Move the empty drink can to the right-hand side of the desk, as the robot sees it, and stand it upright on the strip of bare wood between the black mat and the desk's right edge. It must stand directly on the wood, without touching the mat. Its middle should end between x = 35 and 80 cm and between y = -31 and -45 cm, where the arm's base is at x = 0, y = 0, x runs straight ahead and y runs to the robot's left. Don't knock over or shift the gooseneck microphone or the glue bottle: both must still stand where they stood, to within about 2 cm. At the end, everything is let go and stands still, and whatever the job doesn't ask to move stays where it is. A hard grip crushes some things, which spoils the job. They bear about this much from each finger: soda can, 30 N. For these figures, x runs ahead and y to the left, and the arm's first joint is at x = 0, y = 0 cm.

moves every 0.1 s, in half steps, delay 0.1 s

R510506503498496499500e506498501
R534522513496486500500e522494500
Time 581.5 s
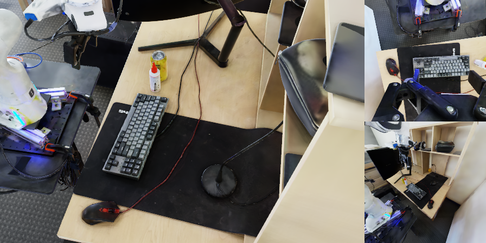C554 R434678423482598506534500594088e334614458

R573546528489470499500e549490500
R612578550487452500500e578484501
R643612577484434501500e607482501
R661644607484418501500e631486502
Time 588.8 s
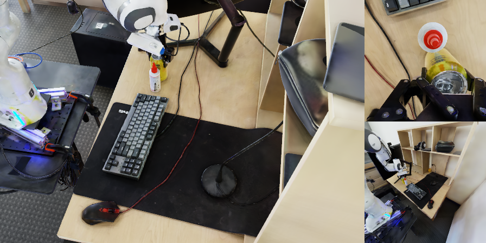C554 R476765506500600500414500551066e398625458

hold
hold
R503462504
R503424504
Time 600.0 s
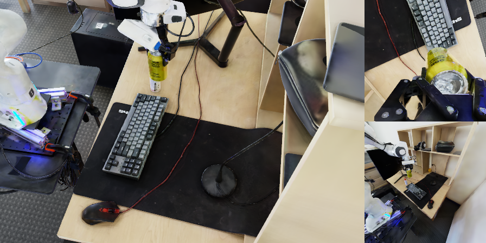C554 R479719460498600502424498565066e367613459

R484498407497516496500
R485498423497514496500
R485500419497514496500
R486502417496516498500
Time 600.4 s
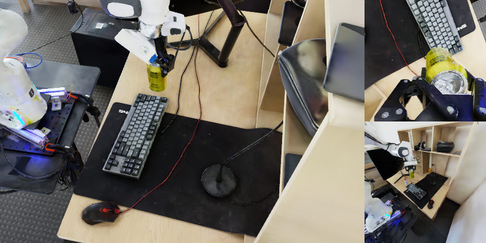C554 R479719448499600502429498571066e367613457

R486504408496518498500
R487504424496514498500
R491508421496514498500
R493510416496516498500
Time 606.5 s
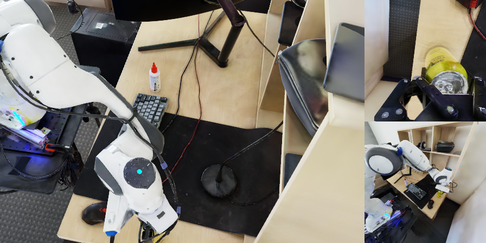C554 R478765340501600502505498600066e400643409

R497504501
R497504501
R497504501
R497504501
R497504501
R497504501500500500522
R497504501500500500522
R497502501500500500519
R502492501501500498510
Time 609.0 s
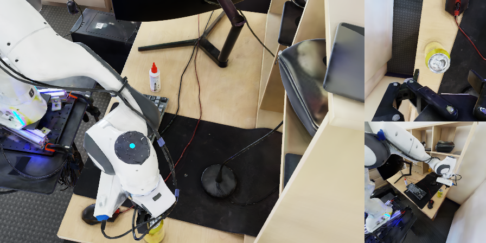C554 R477740340501600502505498600088e393633415

R506516496
R508514497
R509510496
R509506496
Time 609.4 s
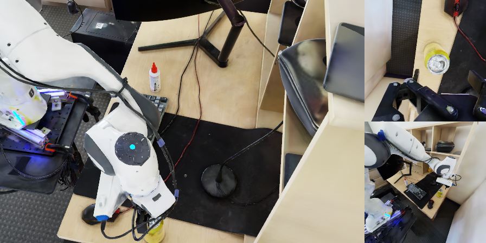C554 R476742341500600503505497600088e393634415

R510500494
R511498492
R508496493
R504498496
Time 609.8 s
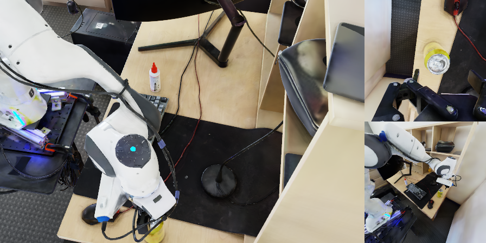C554 R478742340501600503506497600088e394634415

hold
hold
hold
hold
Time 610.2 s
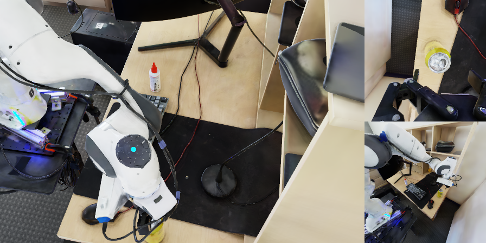C554 R478742340501600503506497600088e394634415

hold
hold
hold
hold
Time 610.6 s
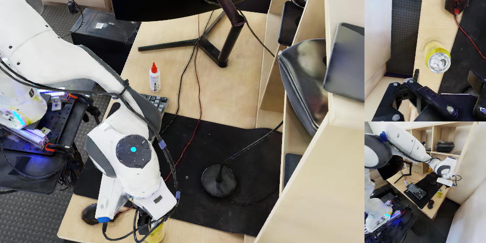C554 R478742340501600503505497600088e394634415

hold
hold
hold
hold
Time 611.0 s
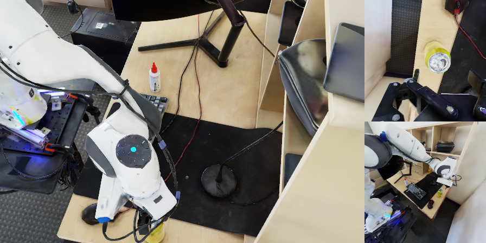C554 R478742340501600503505497600088e394634415

hold
hold
hold
hold
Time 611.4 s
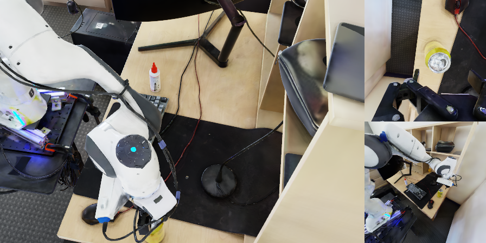C554 R478742340501600503505497600088e394634415

done
